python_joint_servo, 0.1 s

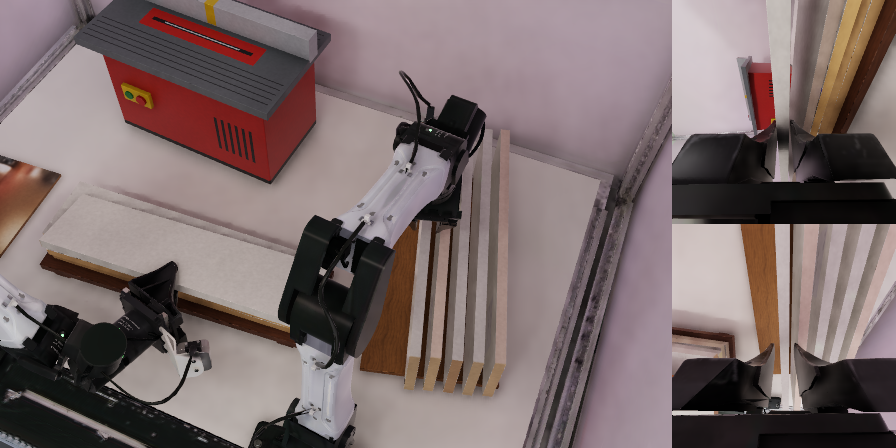R joints -11 96 82 -52 -8 -19, 365 -364 149, 43 6 -90, 17 -98 2, 26. L joints -92 103 39 42 -68 63, 160 -30 128, 92 -36 -13, -17 -6 -98, 15. Camera -309 -439 1073, 55 18 -82, 31 -95 0
right.servo_j([-0.200, 1.669, 1.431, -0.912, -0.144, -0.335])
right.gripper.move(0.026)
left.servo_j([-1.598, 1.800, 0.672, 0.734, -1.191, 1.092])
left.gripper.move(0.015)

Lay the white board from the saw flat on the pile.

right.servo_j([-0.200, 1.669, 1.431, -0.912, -0.144, -0.336])
right.gripper.move(0.025)
left.servo_j([-1.605, 1.851, 0.618, 0.756, -1.256, 1.087])
left.gripper.move(0.000)
